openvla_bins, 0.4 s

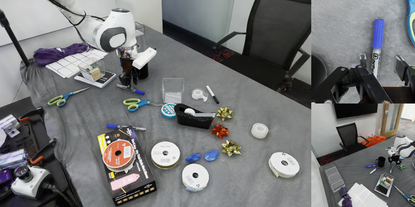R -111 -86 986, 5 75 66, -50 59 -64, 48. Camera 629, -6 -74 -67

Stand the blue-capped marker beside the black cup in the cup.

129 134 133 128 128 129 138
